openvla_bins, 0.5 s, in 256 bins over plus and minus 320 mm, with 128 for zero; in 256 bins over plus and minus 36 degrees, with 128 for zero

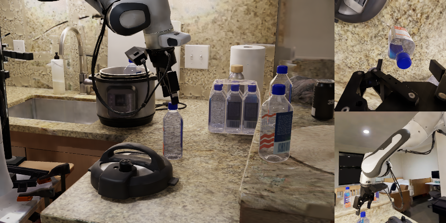R 12 -33 1240, 18 93 32, -27 -27 93, 87. Camera 377, 0 -96 -28

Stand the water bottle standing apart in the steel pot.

128 129 128 128 128 128 74
